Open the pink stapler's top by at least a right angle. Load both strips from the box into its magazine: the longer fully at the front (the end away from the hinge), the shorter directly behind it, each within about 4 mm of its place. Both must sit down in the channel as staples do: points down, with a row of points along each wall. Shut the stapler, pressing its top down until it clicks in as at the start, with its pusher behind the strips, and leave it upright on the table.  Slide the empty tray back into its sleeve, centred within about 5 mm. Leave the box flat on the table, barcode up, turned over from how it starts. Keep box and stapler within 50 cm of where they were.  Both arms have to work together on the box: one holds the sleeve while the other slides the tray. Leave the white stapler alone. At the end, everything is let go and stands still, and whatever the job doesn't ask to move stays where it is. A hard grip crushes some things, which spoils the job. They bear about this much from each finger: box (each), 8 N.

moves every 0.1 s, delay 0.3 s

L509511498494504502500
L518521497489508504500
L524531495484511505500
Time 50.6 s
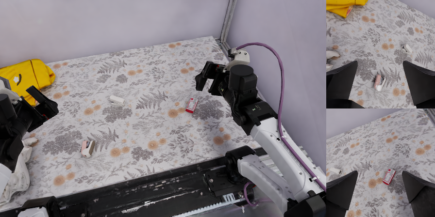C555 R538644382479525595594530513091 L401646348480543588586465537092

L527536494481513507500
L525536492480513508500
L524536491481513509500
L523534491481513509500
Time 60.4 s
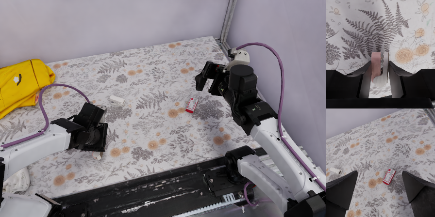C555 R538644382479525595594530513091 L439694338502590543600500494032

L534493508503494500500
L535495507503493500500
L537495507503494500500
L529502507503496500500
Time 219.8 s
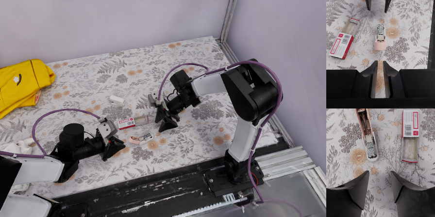C555 R490691359422553467462502593045 L462688340580536548552499415012

R503502487493494506500
R503500489493497505500
R502500491492499504500
R501501492492500503500
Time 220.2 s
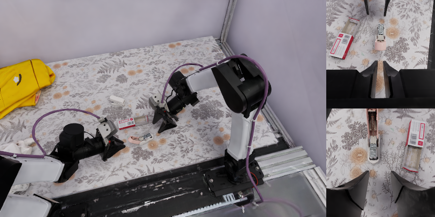C555 R489692359424549457449496586045 L462688340580536548552499415012

R501501493493500502500
R500500495495500501500
R500500497497500501500
hold
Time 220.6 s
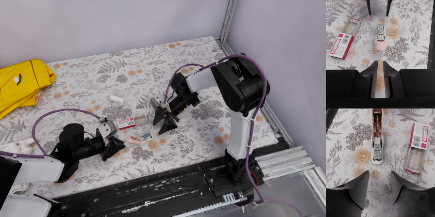C555 R489693357423545455448498586045 L462688340580536548552499415012

hold
hold
hold
R496504498
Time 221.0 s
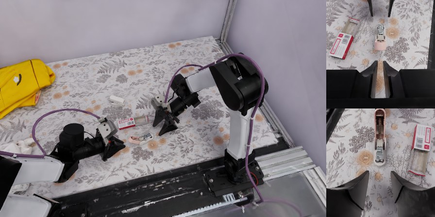C555 R489692356423543453448500586045 L462688340580536548552499415012

R492506495
R489508494
R491509492
R492510489
R494511489
R494511489
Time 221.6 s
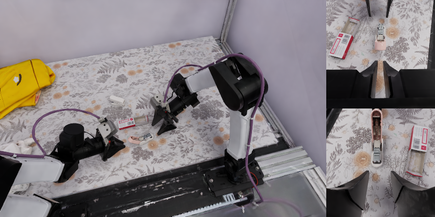C555 R487693357422542454449499586045 L462688339580536548552499415012

R493511489
R493511489
R495510491
R498509492
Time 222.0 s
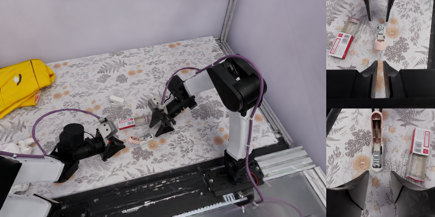C555 R485694355422542454449499586045 L462688339580536548552499415012

R500508493
R501507493
R502507492
R502507492499500497494
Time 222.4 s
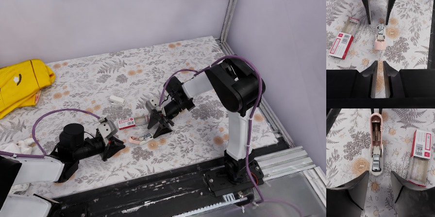C555 R484695355422542454449499586045 L462688339580536548552499415012

R501506493499500497494
R500504497500500498488
R500502501502501499488
R501502502502501499488
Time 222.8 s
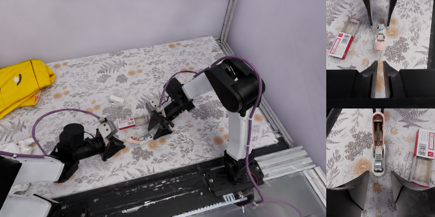C555 R484696353422542453449501586041 L462688339580536548552499415012

R501502502502501499489
R500500503502500499492
R500499502501500500495
R500499501
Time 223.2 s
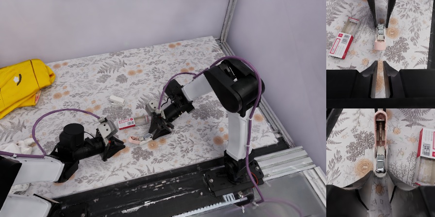C555 R484697353422543454449501586026 L462688339580536548552499415012

hold
R500499502
R500499501501500500504
hold
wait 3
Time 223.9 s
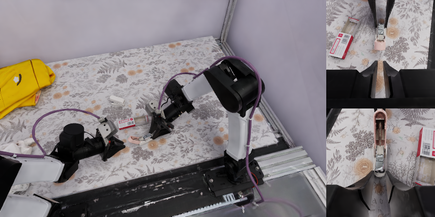C555 R484697353422543454449501586025 L462688339580536548552499415012

hold
hold
hold
hold
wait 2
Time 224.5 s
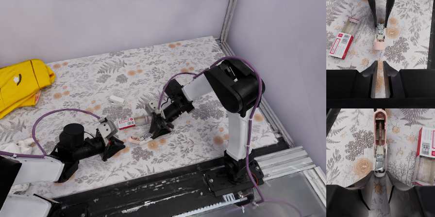C555 R484697353422543454450501586025 L462688339580536548552499415012

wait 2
L506499504
L513498508
L517495511
L516495513
L513495514498496501500
L512495514497496501500
L512499514497496502500
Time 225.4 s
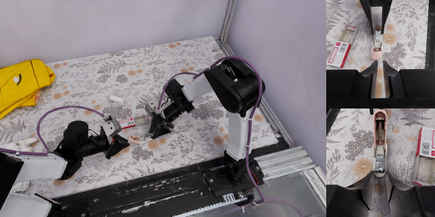C555 R484697353422543454450501586025 L467685341582534546548500412012

L512503514496495502500
L514506514496495502500
L516507516496495502500
L517507518497495502500
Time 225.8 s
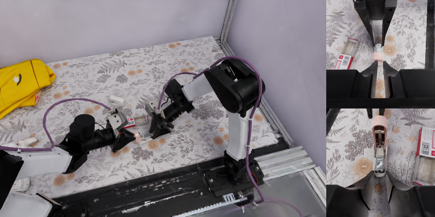C555 R484697353422543454450501586025 L473681345583533545548501412012

L518507519497495502500
L516512518497495502500
L513516516497495502500
L506521512498495502500
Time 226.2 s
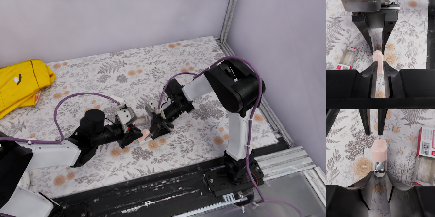C555 R484697353422543454450501586025 L480680349583534545548500412012

L502519510499495501500
L500515509501495500500
L499514508502496499500
L498513507501496500500
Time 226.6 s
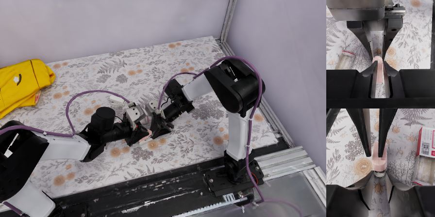C555 R484697353422544454450501586025 L484685351582537544548498412012

L497512505500496501500
L495510503499496501500
L495508503499496501500
L492499501499496501500
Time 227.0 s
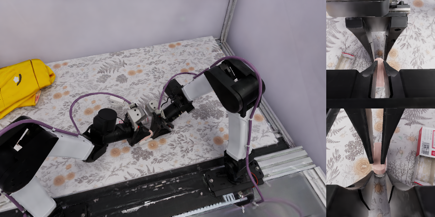C555 R484697353422544454450501586025 L485686352582535545548499413012

L488491498499496501500
L489491498499497501500
L491492498499497501500
L492501498499497501500
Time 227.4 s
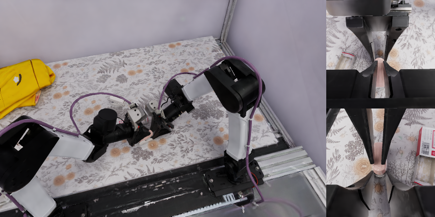C555 R484697353422544454450501586025 L485686352582536546549499413012

L492507498498497502500
L492506498498497502500
L492506499498497502500
L493505499498498502500
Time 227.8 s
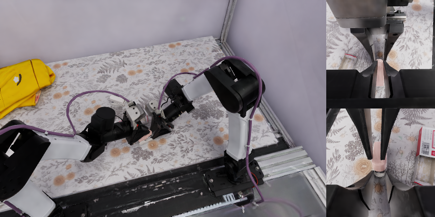C555 R484697353422544454450501586025 L484683352582534546549500413012

L495502500
L497499501
L498499501
L498499501
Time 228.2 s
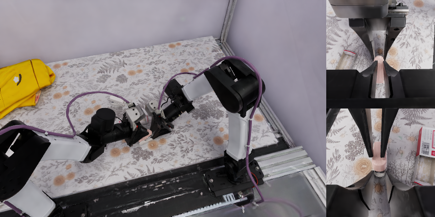C555 R484697353422544454450501586025 L483685351580537546550499414012

hold
hold
hold
hold
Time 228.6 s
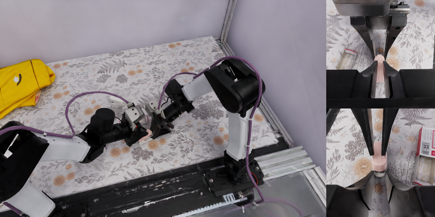C555 R484697353422544454450501586025 L482684351580537547551499414012

hold
L504502502
L506505503
L506505503
L507508504
L508509504
L508508504
L508507504
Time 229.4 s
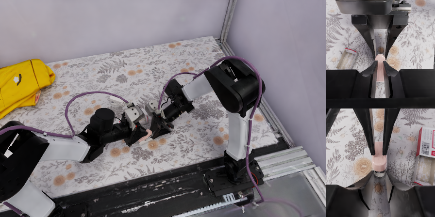C555 R484697353422544454450501586025 L482685351580537547551499414012

L507509503
L506511503
L506513502
L504512502
